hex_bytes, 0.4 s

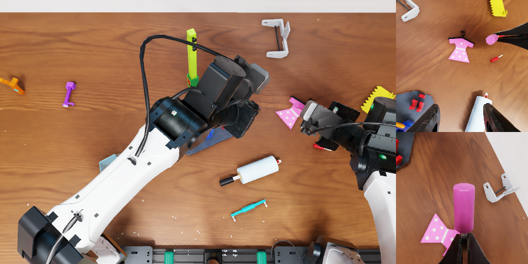R 267 727 308, -42 57 70, 43 -56 71, 4. L 108 641 282, 61 69 39, 67 -19 -72, 34. Camera 909, 0 94 33, 100 0 0

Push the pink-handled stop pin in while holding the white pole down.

A148248CF83A9EA56CFFF8048018038008008009FE
